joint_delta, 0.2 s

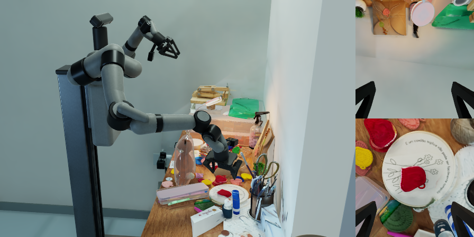R joints -27 46 -30 -99 -7 46 -62, 508 -234 120, 14 28 -95, 89 -46 0, 89. L joints 34 72 114 -141 26 -69 -92, 276 246 490, 77 -1 -63, 2 100 1, 90. Camera 452 -1473 794, -9 93 -34, 100 10 0

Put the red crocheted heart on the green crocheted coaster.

R502446489544476519519501 L500500500500500500500499
